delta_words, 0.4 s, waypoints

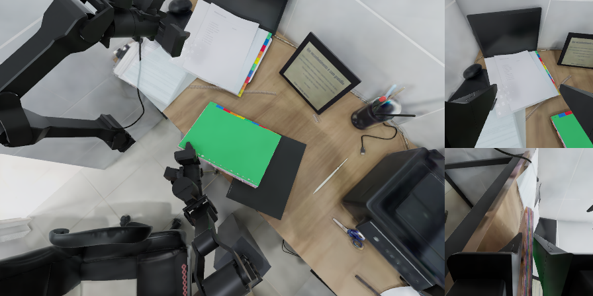R -114 688 144, -16 27 95, -5 -96 26, 9. L -126 470 428, 55 64 55, 72 -2 -69, 86. Camera 762, 0 98 20, 100 0 0

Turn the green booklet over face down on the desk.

R right 18 up 147 near 37 tipaway 6 ccw 11 tipleft 3 close 9 L right 0 tipaway 0
